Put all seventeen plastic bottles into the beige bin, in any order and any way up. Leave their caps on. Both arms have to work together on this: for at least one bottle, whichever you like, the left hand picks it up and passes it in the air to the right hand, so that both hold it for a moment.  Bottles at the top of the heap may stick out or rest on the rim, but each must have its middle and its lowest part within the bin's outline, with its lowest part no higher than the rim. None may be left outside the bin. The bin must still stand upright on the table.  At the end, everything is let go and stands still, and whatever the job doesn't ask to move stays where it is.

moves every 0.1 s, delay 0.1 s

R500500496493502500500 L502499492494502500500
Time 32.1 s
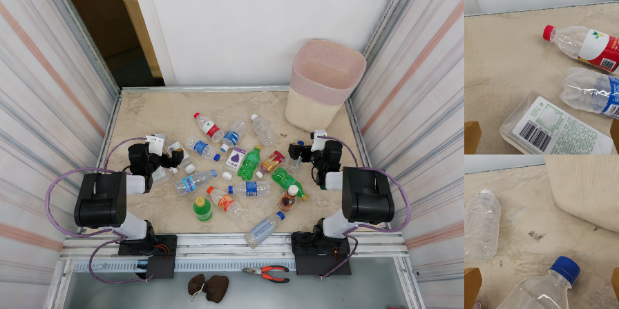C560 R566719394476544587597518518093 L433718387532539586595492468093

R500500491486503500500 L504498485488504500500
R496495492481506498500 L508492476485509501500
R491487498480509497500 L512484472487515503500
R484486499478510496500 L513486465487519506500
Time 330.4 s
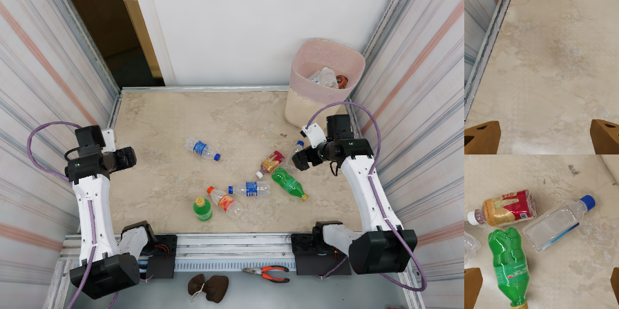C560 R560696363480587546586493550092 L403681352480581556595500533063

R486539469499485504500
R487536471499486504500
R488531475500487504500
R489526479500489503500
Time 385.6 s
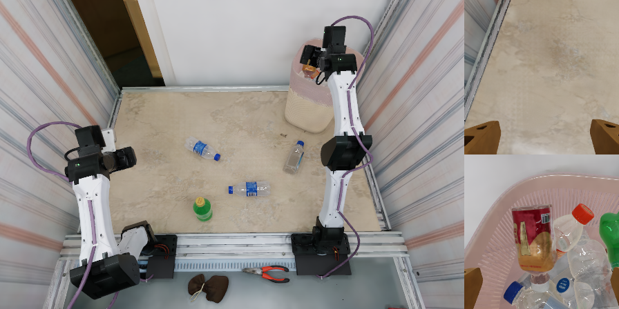C560 R577658446516559579597506476092 L403681352480581556595500533063

R497454430494488492500
R497452433497488492500
R497451438500489492500
R498465457501491495500
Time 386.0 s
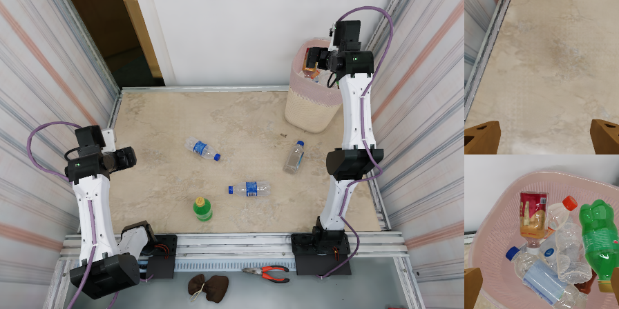C560 R576646430514561578599497484092 L403681352480581556595500533063

R498480473500494497500
R498490486500496499500
R499493490500497501500
R500491492
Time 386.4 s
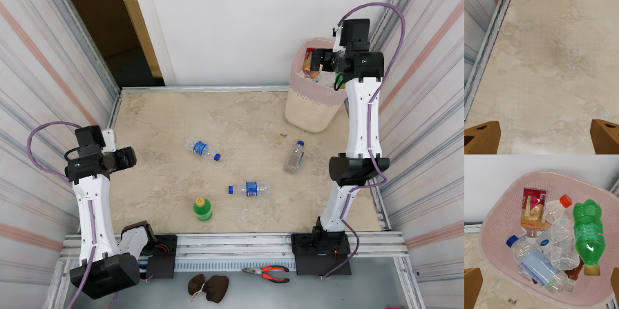C560 R576641423514561578599492489092 L403681352480581556595500533063

R499490493502498502500
R499490494502498501500
R500492495
R501492495
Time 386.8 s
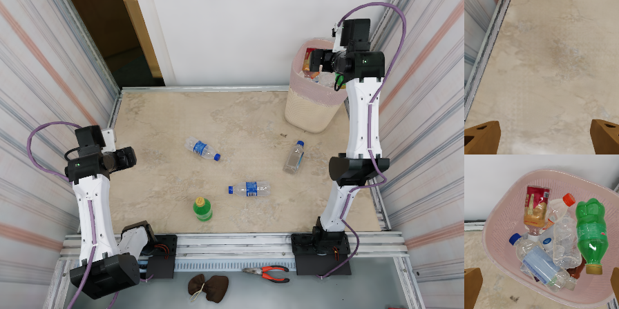C560 R575641422512561578599493491092 L403681352480581556595500533063

R501492496
R501494497
R501497498
hold
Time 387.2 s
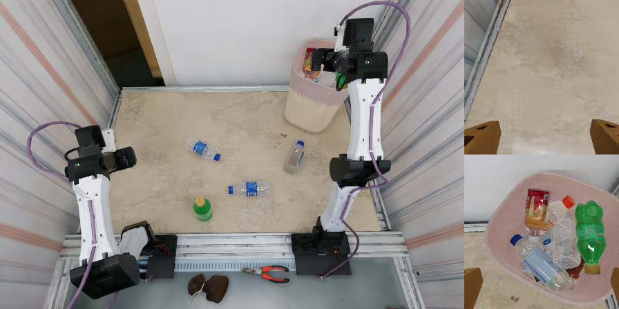C560 R575638421511560579599494491092 L403681352480581556595500533063

R500502501
R500504502
R500504502
R500504502
R500504502
R500504502
R500504502
R500504502
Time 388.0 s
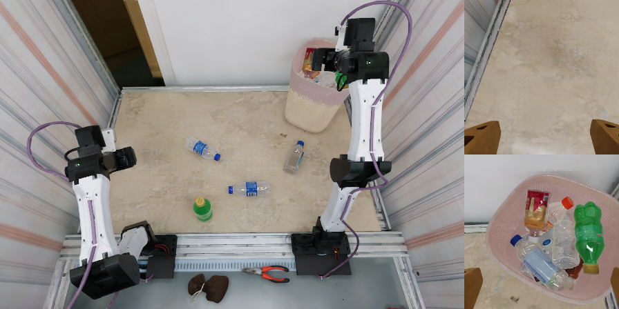C560 R575638421511560580599494491092 L403681352480581556595500533063

R500503502
R500501502
R500499502
R500499502
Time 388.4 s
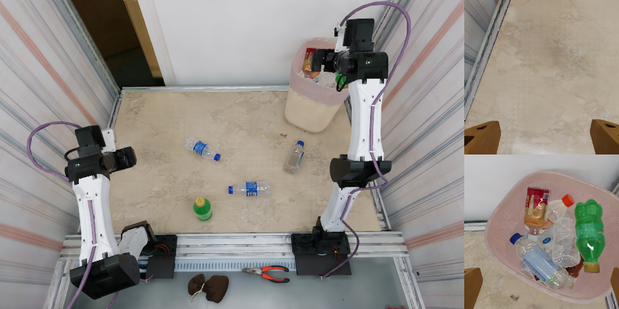C560 R575639421511560579599493491092 L403681352480581556595500533063

hold
hold
hold
R500499502
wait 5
R500502502
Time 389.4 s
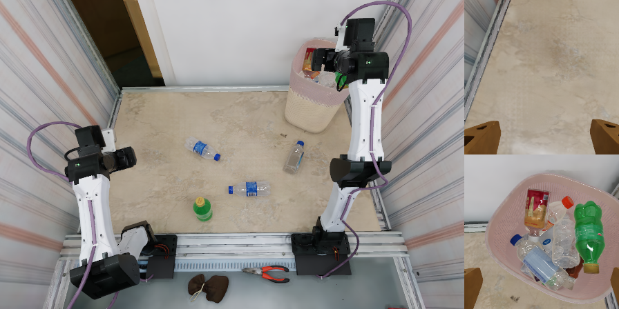C560 R575638421511560579599494491092 L403681352480581556595500533063

R500502502
R499507499500504500500
R498512496500507500500
R496524487497509501500
R492519477498509503500
R492508474501509503500
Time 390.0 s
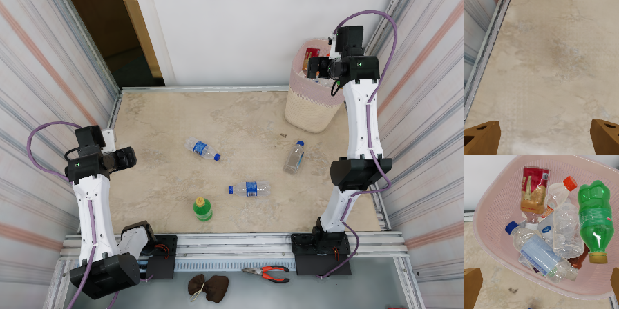C560 R574650420514567573599492488092 L403681352480581556595500533063

R493506474502510504500
R494512474501510504500
R493522473499511504500
R493526473498511503500
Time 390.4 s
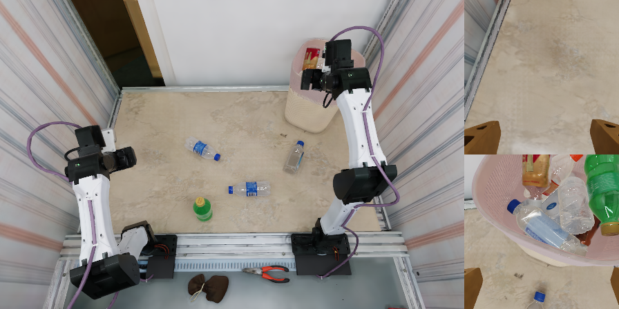C560 R571657413516571569598494483092 L403681352480581556595500533063

R493525473499511503500
R494524473499510503500
R495524472500511504500
R495524472500511504500
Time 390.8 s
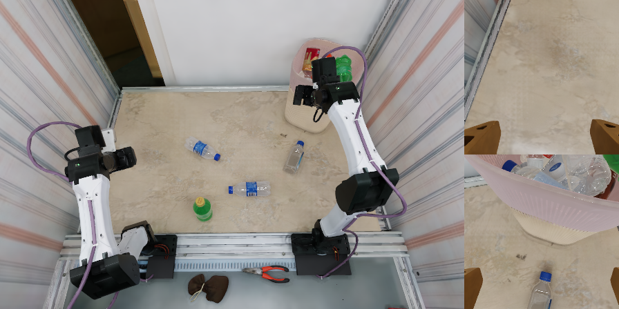C560 R567670406518576562597495478092 L403681352480581556595500533063

R494525472500511503500
R494527473499510503500
R494528473499510503500
R496529473499510503500
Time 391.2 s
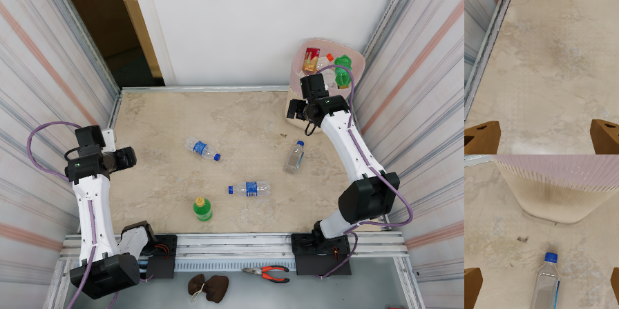C560 R563682398520580557596496472092 L403681352480581556595500533063

R495529473499510503500
R495529474499510503500
R495529475499510503500
R496531475499510503500
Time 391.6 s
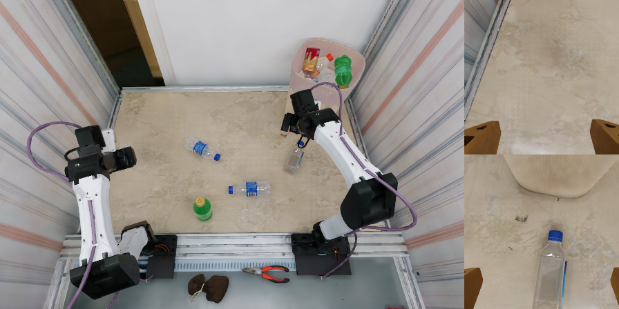C560 R560694391520584551594497467092 L403681352480581556595500533063

R497532475499510503500
R498529476500510503500
R501518482501509502500
R504514486502507501500
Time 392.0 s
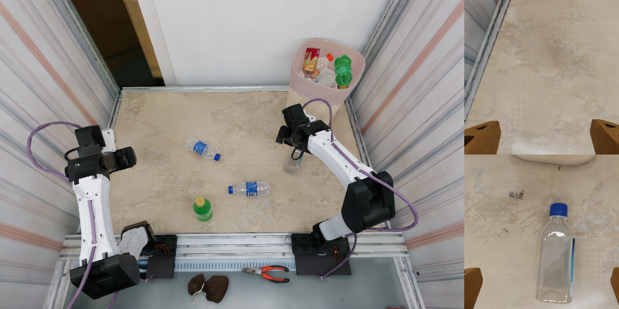C560 R557706384520587545593498462092 L403681352480581556595500533063

R507513489501506500500
R508515487500505499500
R508514488499505498500
R507512489499504498500
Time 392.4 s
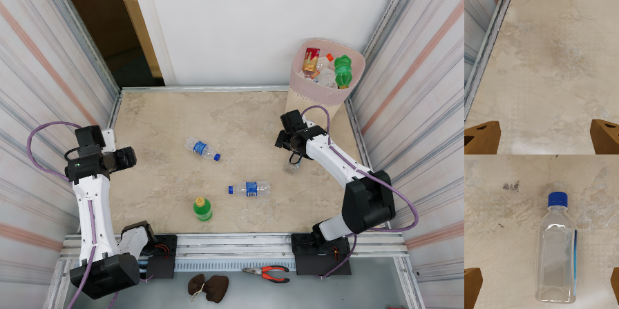C560 R557711383520587544591500459092 L403681352480581556595500533063

R507511489499504498500
R507512488499503498500
R507514488498503497500
R507513488498503497500
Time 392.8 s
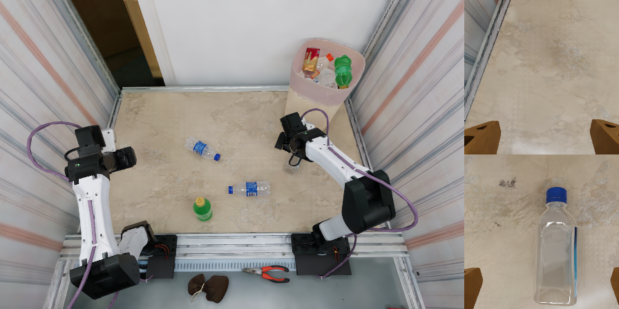C560 R557713382520588544591500458092 L403681352480581556595500533063

R507512489498503497500
R507511489498503497500
R507509489498503497500
R507508489498503497500
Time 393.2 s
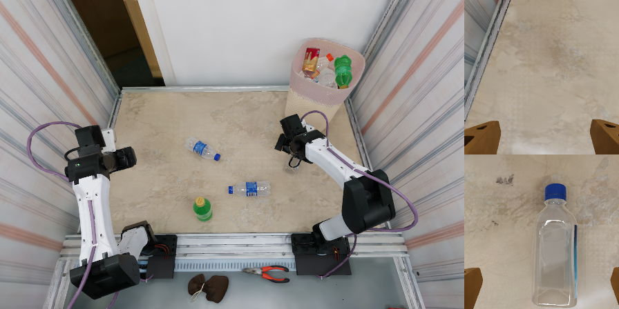C560 R558715382520588544591500458092 L403681352480581556595500533063

R507507489498503497500
R507508489497503497500
R507507489497503497500
R506505490498502497500
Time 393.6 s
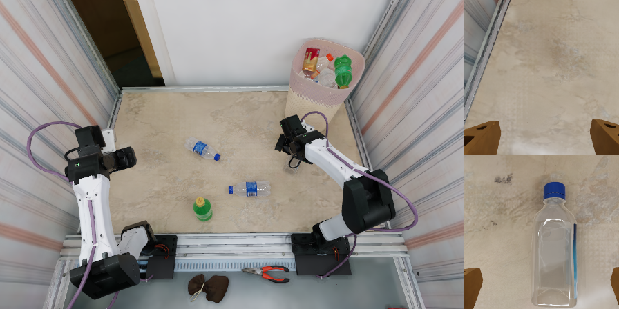C560 R558715381521588543590500457092 L403681352480581556595500533063

R505503492498501497500
R504501494
R503499496
R502499497
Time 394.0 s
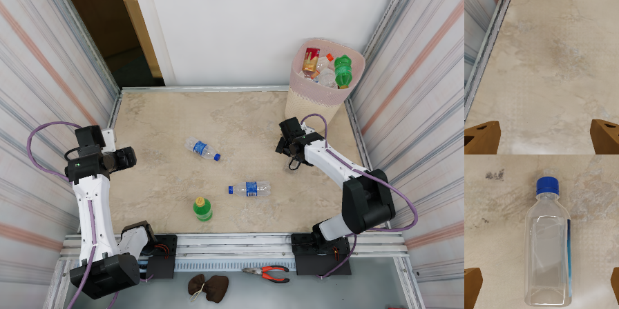C560 R559717380523588542590498456092 L403681352480581556595500533063

R501499497
R501499497
R500498498
R500498499
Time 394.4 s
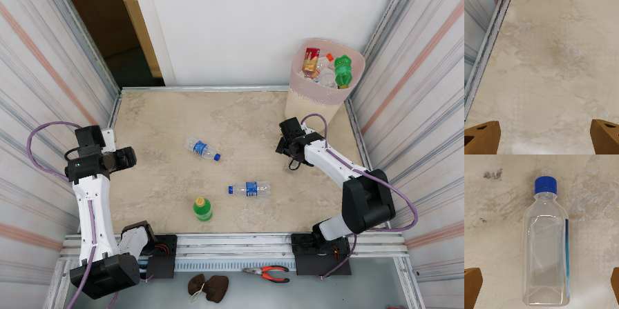C560 R559717379524588541589497455092 L403681352480581556595500533063

R500498500
hold
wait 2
R497510510504500502495
R495520519507500504495
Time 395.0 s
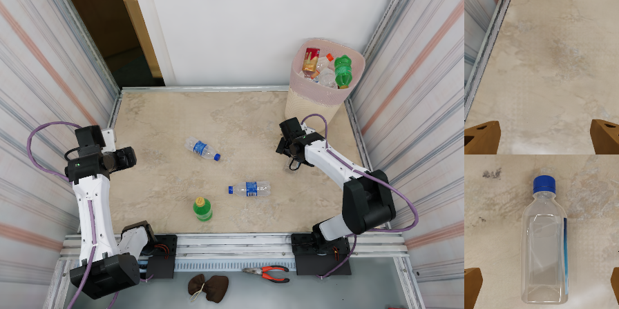C560 R559717379524588541589497455091 L403681352480581556595500533063

R497530520506500503493
R498534522505500503495
R499534521503500502500
R501531520503500502500
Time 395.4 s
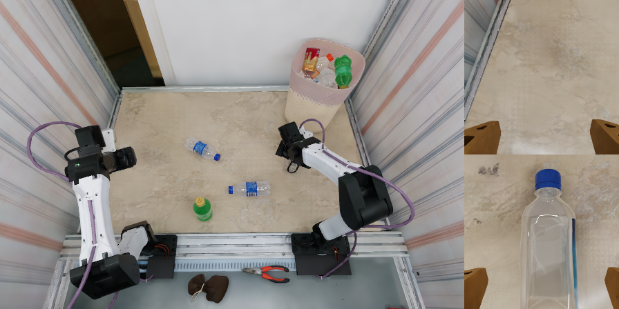C560 R559725381524587543589498455084 L403681352480581556595500533063

R500528518503499502500
R500526516502499502500
R501525511500498501500
R502525508499498501500
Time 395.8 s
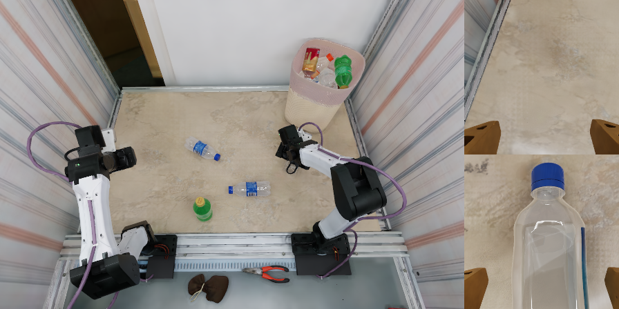C560 R560731384524587543589498454084 L403681352480581556595500533063

R501521505499498501495
R500516505499498501495
R498511506500498502492
R498510506500499502492
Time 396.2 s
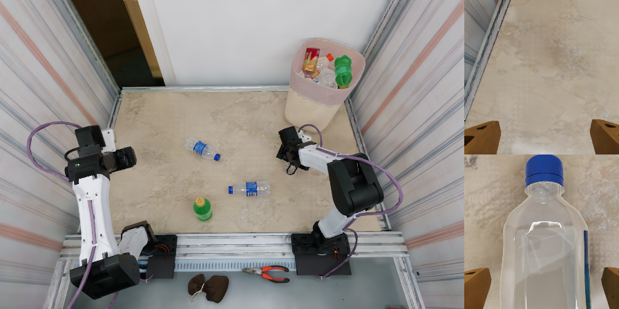C560 R561734384525587542589497454078 L403681352480581556595500533063

R498510506500499502492
R498511505499499502492
R498509504499499502492
R498505503500499502492
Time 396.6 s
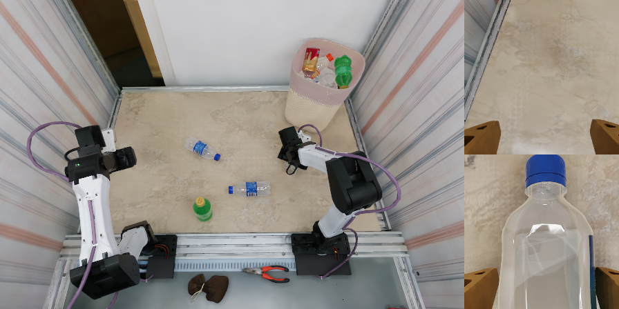C560 R561736384524587542589497454065 L403681352480581556595500533063

R498501502501499501492
R499500501500499501492
R500501499500499500492
R500501499499500500492
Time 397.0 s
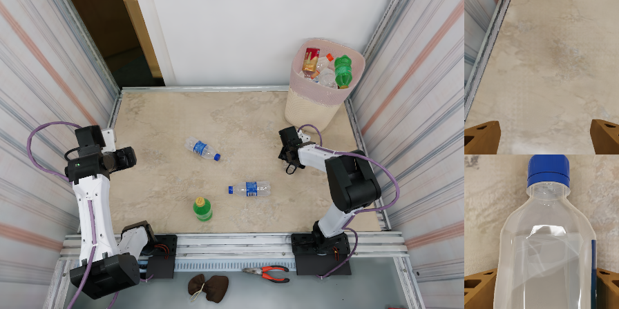C560 R561736386523587543589499455056 L403681352480581556595500533063

R500501498499500500492
R500501498499500500495
R500501498499500500506
R500501498
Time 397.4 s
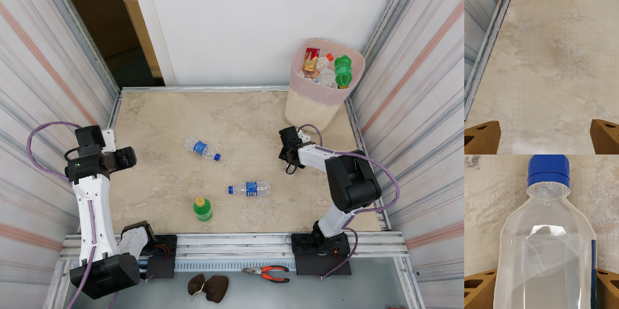C560 R561737386523587543589499455054 L403681352480581556595500533063

R500501498
R500501498
R500501498
R500501498
R500501498
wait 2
R503493490495500498500
R507485482491501497500
R507468485493501496500
R506454489497501496500
R504435500505502497500
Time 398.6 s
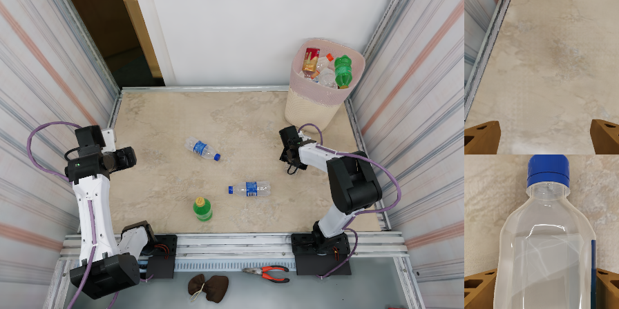C560 R562735381525590536589493456054 L403681352480581556595500533063

R503424507510502497500
R505418508513503497500
R506418505513504496500
R507418503513504496500
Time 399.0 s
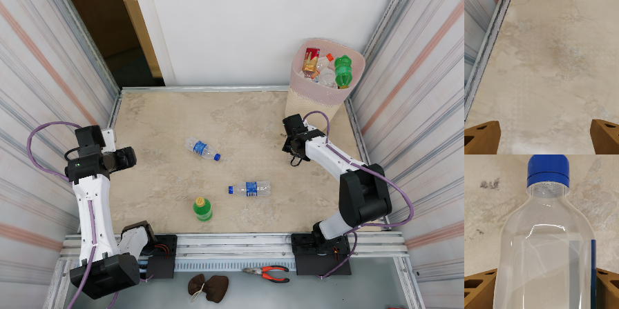C560 R561716384524587542589497455054 L403681352480581556595500533063

R507418504514505496500
R507418506515505497500
R507417508515505498500
R508418513516504499500
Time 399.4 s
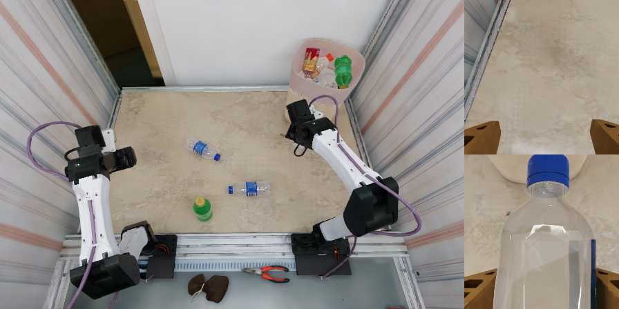C560 R561695387524583551589502454054 L403681352480581556595500533063

R510418517517505499500
R513424523517505499500
R516430529517506499500
R516455522511505497500
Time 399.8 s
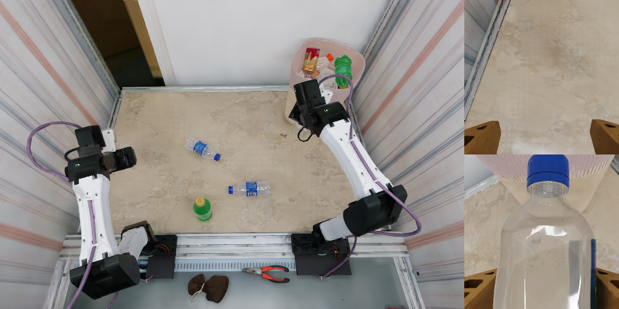C560 R561669395522573565587515453054 L403681352480581556595500533063

R512475512506504496500
R508486503503502496500
R508485502504502496500
R507483503505502497500
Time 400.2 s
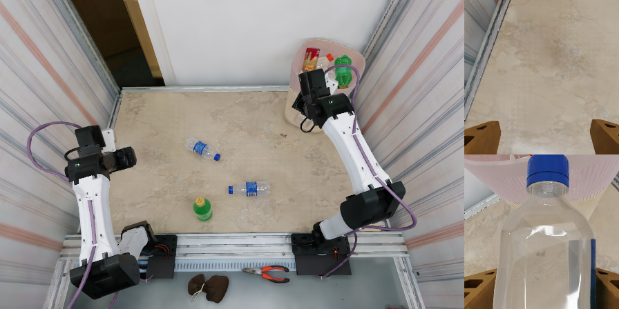C560 R562667398523572565587515452054 L403681352480581556595500533063

R507482503506502497500
R507484503505503497500
R506489502504502498500
R504492501503501499500
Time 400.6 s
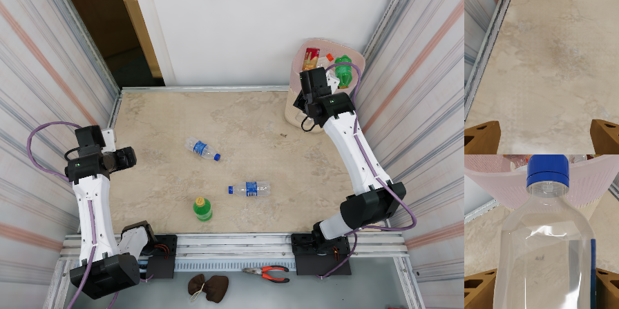C560 R564664398525570567587514452054 L403681352480581556595500533063

R502497500
R500497500
R499497500
R499497500
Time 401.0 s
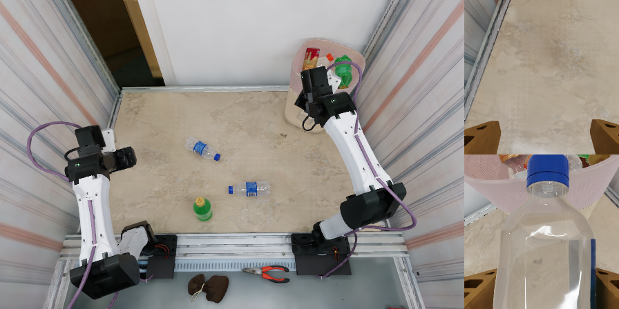C560 R565663399527569567586514451054 L403681352480581556595500533063

R499497500
R499497500
R499498500
R499497500
R499498500
R499498500
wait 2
R499502500
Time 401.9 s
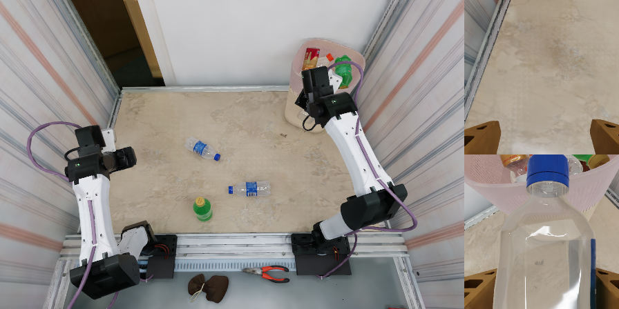C560 R565662399526568568586515452054 L403681352480581556595500533063

R499502500
R502494510501499500500
R505485520502498500500
R511475535504498499500
R513472546505497498500
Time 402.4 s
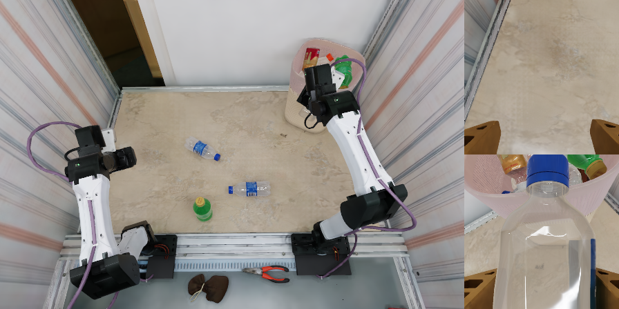C560 R567658401527566570586516452054 L403681352480581556595500533063

R513482547503495497500
R511489545501494497500
R509490543501494497500
R509490544503494497500
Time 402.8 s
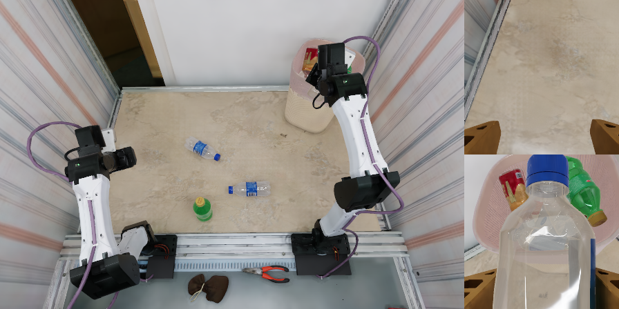C560 R573648414529560575586517453054 L403681352480581556595500533063

R511493544503494497500
R512496545503495497500
R512499549504495497500
R511504551504495497500
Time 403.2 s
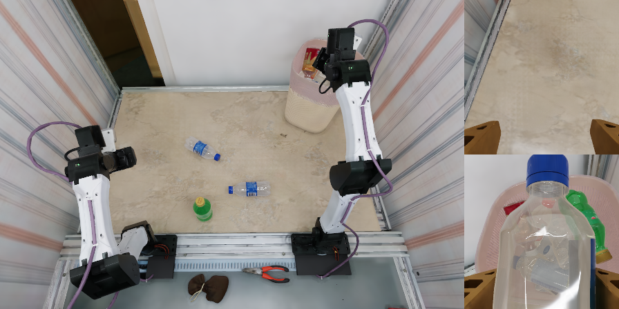C560 R579643426530555578588516455054 L403681352480581556595500533063

R511508551505495497500
R506509539503496498500
R503515538503496498500
R502519541503496498500
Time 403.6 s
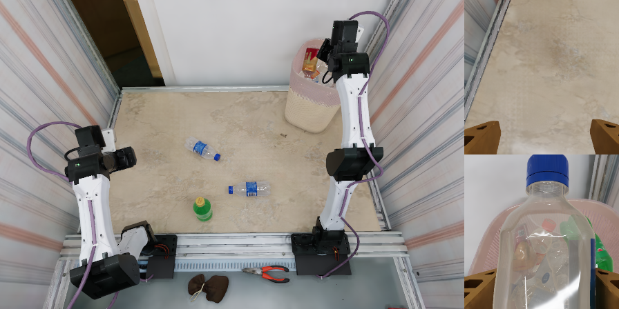C560 R584644438532550580589514456054 L403681352480581556595500533063

R503522544504496498500
R503531546503497498500
R502537545502497498500
R499530536502497499500
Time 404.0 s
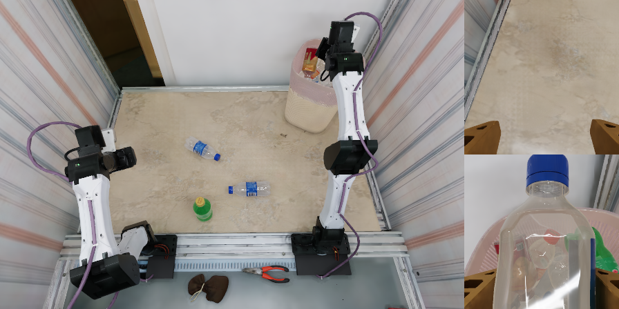C560 R586649447533547582589513457054 L403681352480581556595500533063

R498535533500497499500
R499540531499498499500
R499546531497498499500
R498552530496498499500
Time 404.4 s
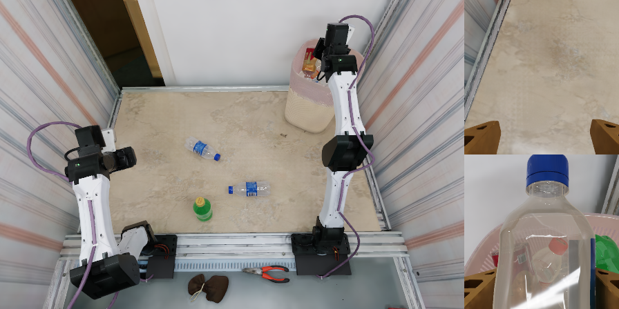C560 R586653454533545583590512458054 L403681352480581556595500533063

R498555525494498499500
R498554519492498499500
R498541515494498500524
R497531512496498500524
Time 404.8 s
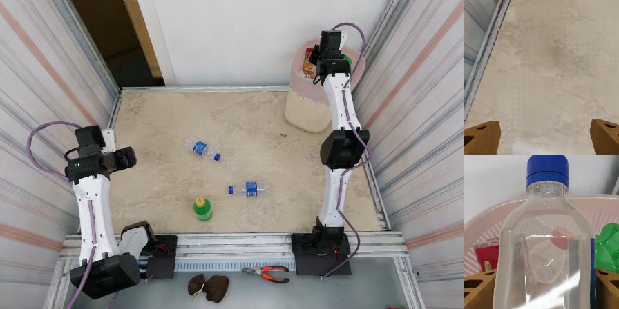C560 R586664459533548581590509458059 L403681352480581556595500533063

R497525510497498500514
R497524508497498500500
R496518499493498500500
R495513490489498501500
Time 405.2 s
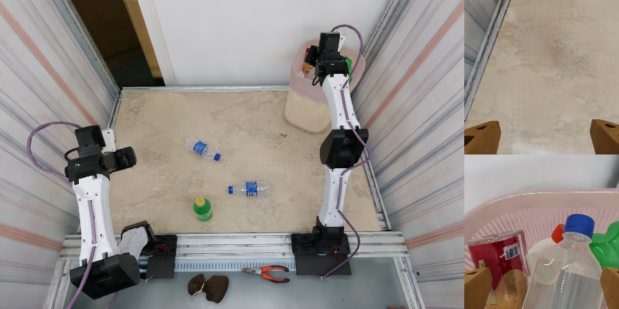C560 R586667459533548581591508459077 L403681352480581556595500533063

R491500480489494501508
R487491473489491501508
R482489463486487500512
R479476452487484499508
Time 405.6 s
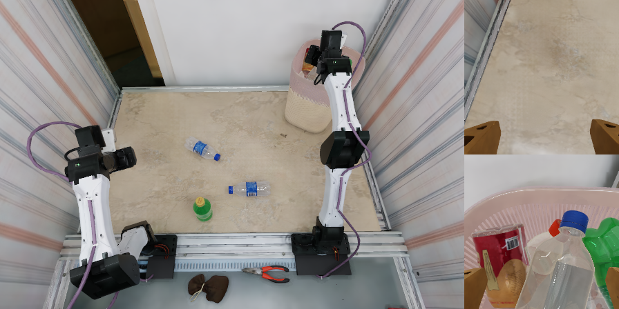C560 R585665455531553579592505461087 L403681352480581556595500533063

R480461445490483499500
R481453441493483498500
R481459439492482498500
R480470440490482497500
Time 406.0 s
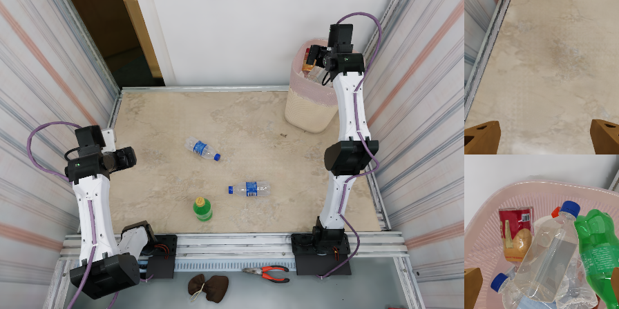C560 R581652441523557579596500472092 L403681352480581556595500533063

R482475446492483496500
R486473451495485496500
R489482465496489497500
R491493479496492499500
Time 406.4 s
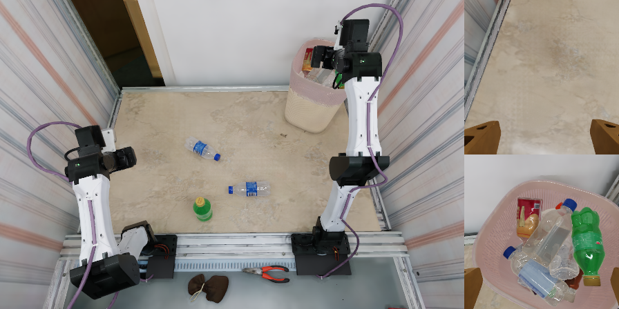C560 R577638424515557581599494485092 L403681352480581556595500533063

R492503490495494500500
R493509494494495501500
R493508496495496502500
R494509498496497502500
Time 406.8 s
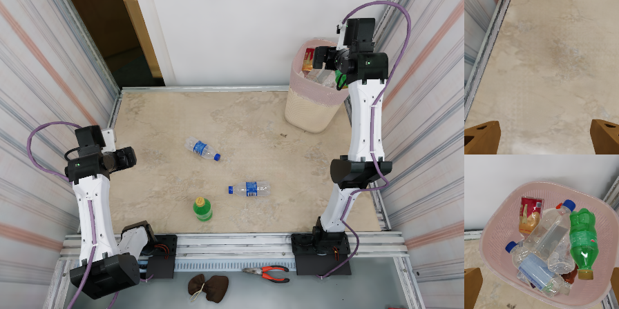C560 R577636422514557581599493488092 L403681352480581556595500533063

R495510500496497502500
R496510501496498501500
R497509502497499501500
R499507503
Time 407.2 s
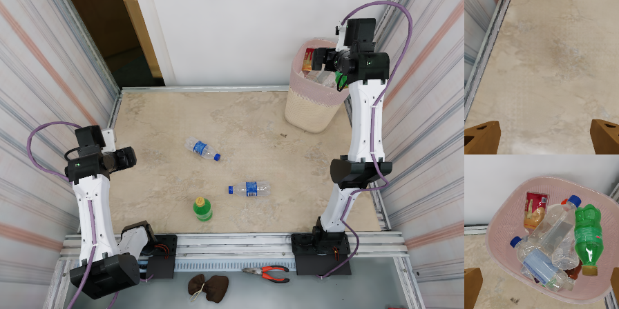C560 R576637421511559580599494490092 L403681352480581556595500533063

R500505503
R500504503
R500504503
R500504503
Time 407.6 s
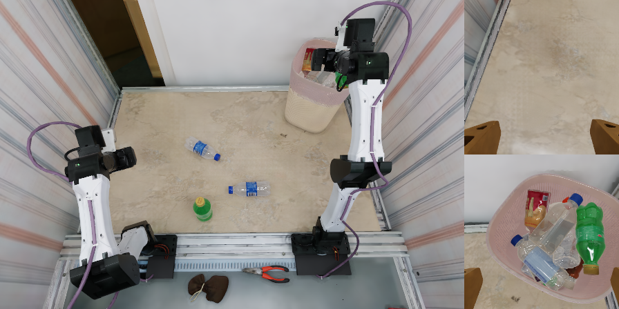C560 R575638421511560580599494491092 L403681352480581556595500533063

R501502502
hold
hold
R499501501500499500500
R493505500499497499500
